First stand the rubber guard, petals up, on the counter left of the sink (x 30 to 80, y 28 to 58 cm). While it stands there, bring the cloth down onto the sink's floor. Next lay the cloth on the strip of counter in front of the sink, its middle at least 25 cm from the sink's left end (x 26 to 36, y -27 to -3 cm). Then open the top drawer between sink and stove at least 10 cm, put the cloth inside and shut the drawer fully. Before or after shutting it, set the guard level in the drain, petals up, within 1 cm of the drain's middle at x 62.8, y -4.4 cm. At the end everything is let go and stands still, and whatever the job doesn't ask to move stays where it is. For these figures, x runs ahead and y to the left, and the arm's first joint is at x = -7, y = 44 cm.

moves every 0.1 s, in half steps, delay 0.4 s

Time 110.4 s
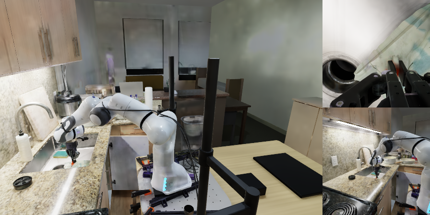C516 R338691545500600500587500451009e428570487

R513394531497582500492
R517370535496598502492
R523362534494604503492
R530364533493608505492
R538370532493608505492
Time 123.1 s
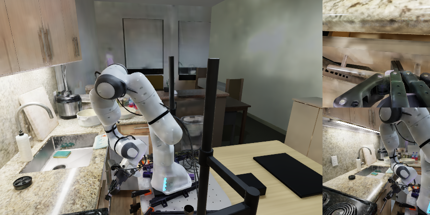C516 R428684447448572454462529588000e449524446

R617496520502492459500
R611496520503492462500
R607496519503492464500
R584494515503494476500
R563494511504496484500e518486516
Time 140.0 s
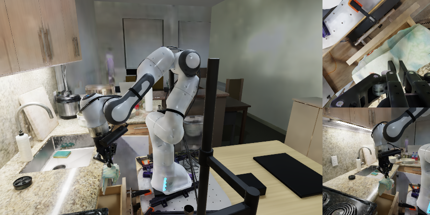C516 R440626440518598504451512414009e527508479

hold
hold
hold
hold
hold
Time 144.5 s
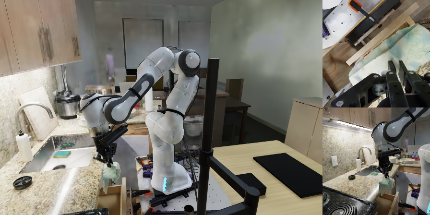C516 R440627441518598503451512414009e527508479

hold
hold
hold
hold
hold
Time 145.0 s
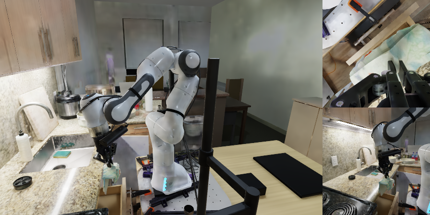C516 R440627441518598503451512414009e527508479

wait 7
R500528500
R499554499
R501592499501500501492
R506620503
R507636504
R507640507501500499492
R504626504
R501612501500500500492
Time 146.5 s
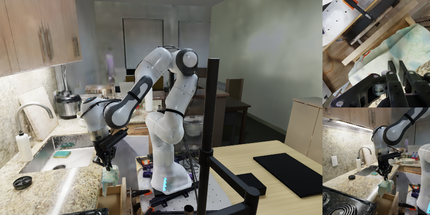C516 R439633440516599503451510413009e522506476

R498594493500500503492
R498582485499502504492
R498574479497502506492
R499570477497502506492
R499570480497502506492
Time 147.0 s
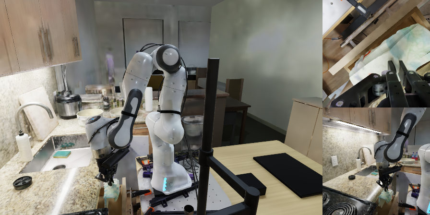C516 R438656441513599503452509413009e501502464

R502570483499502507492
R508570488499502507492
R512570492502500507492
R515562495
R513554501502500504492
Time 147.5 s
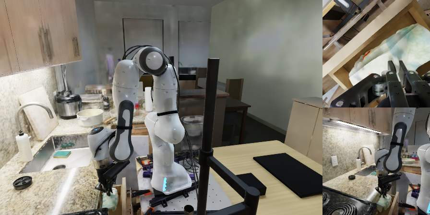C516 R436667438508600501451505413009e485504454

R504536501
R500520500
R497508497
R498502496
R498500496
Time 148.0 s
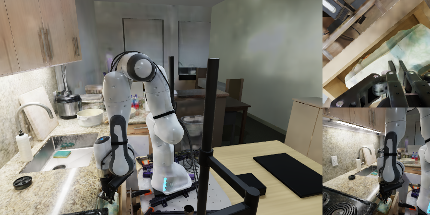C516 R438678437504600501451503413009e473510443

hold
hold
hold
hold
hold
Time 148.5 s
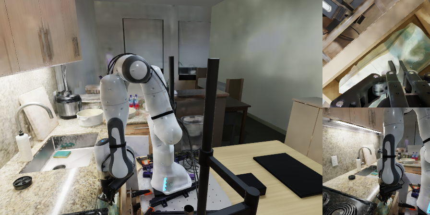C516 R438680436504600501451503413009e469511443

hold
hold
hold
R500500500500500500518
R500500500500500500518
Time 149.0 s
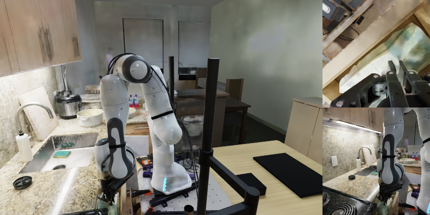C516 R438680436504600501451503413009e469511443

R500500500500500500517
R500500500500500500507
hold
hold
hold
hold
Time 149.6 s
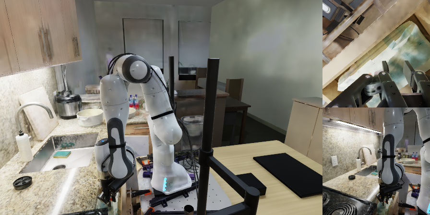C516 R438680436504600501451503413027e469511443

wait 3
R500486503501500496500
R499474504501500493500
R499452507502500489500
R499430501501498484500
R501410528493516480494
R504398555486534479494
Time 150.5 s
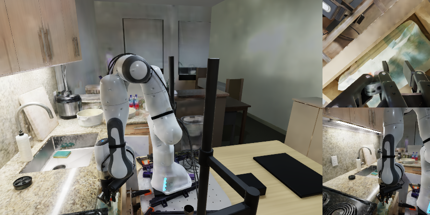C516 R438680437504600501450503413027e470511443

R509402597478556477488
R511408627473570476492
R523434626476586478490
R531458615484596480500
R543482599491602481494
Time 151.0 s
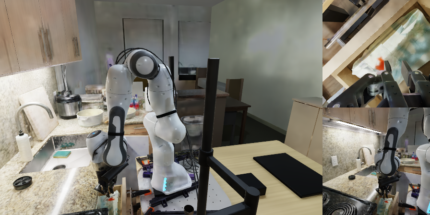C516 R435670445514599501445509417020e480506451

R548498587495608476500
R548508584496610475494
R546514586496612475500
R544526576499610472495
R542534560500610467500
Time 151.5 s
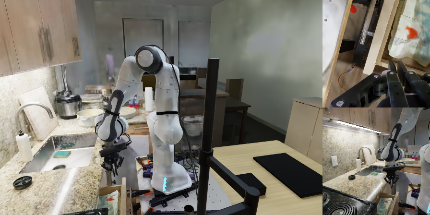C516 R438662470519596481409510459007e490503467

R541544541501608463500
R538552527501608460500
R538558518502608459500
R535562513501608457500
R532564497498598463500
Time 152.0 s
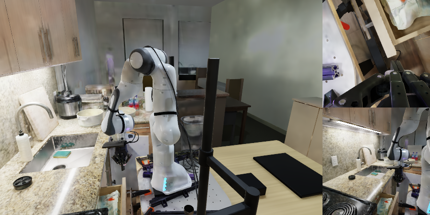C516 R445666485511594468406520527001e485505469

R529564483496590469500
R525562455491572483500
R521558433487556494500
R497542429486538509500
R476528435488524519500
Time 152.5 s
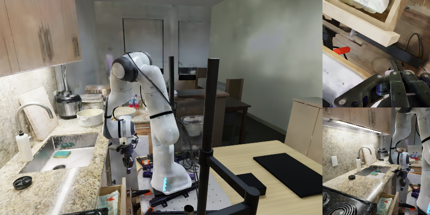C516 R451676488506593463448534579001e467511465

R452510448490514529500
R434496459493508534500
R415492468492506541500
R401490472494504546500
R380490469490504553500
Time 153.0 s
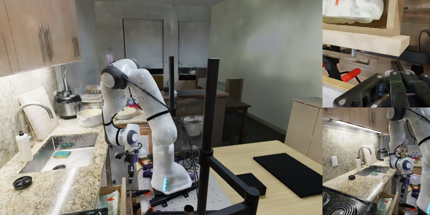C516 R453686479494591460474538589001e455518464

R365492466491504557500
R357494467492504563500
R356496468490504567500
R370496473489504563500
R384498478490502556500
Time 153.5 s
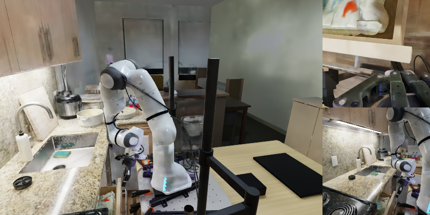C516 R442686474472587459469532589001e452520465

R404498483491502546500
R416498485492500539500
R426496486491500530500
R433492487491500524500
R440490489492500520500
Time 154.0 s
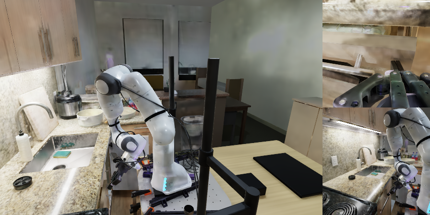C516 R422687469443570457461523589001e446526469

R444488490494500516500
R450486490494502513500
R454486491495502512500
R457484491493502510500
R457484491493500510500
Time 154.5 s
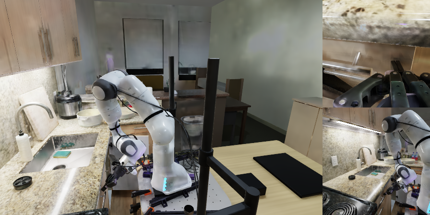C516 R414688468434561456458519589001e440533471

R457484491493500510500
R457484491493502510500
R460484490493502510500
R460482490493502510500
R460482490493500510500
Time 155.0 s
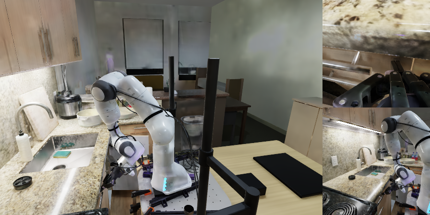C516 R410689468433559455457518589000e439534471

R460480490493500510500
R460480490493500510500
R460480490493500510500
R460480490493500510500
R460480490493500510500
R479466497493500507500
R497452503493502505500
R522436509494502500500
R545420516496500496500
R562404518497500492500
R566394517498500490500
R559374516509492484500
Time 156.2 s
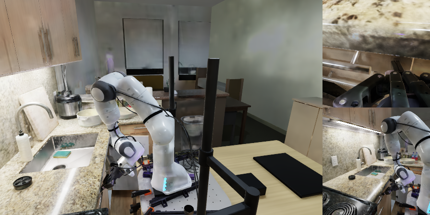C516 R410689468432559456457518589000e440534471

R551360512520484478500
R527344503532474477500
R505332488539466478500
R472338466544448494514
R448350453549434509510
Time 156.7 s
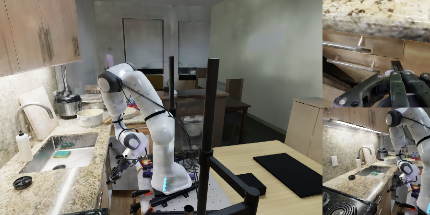C516 R422680475440568457455516588000e453522472

R432370444549422518515
R427390441552416517506
R422406443553414516514
R420418446554414515508
R413432447554414515514
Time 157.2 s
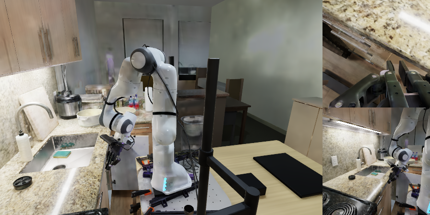C516 R420658478461585466430496572013e489504466

R407442453554414515508
R389458455554414515516
R372470456554414515510
R352498457554412515517
R337520456556410513510
